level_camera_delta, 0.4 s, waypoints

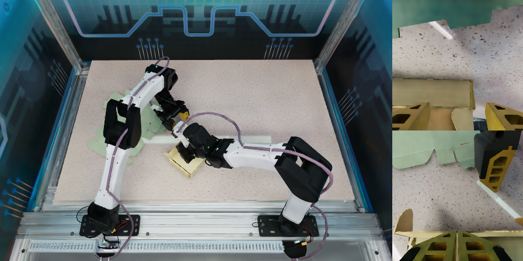R -58 860 437, -56 68 47, 65 1 76, 0. L -64 887 539, 40 85 -35, 64 1 77, 49. Camera 946, 0 86 50, 100 0 0

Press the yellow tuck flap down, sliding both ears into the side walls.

R500517504498499496500 L500500500500500500501
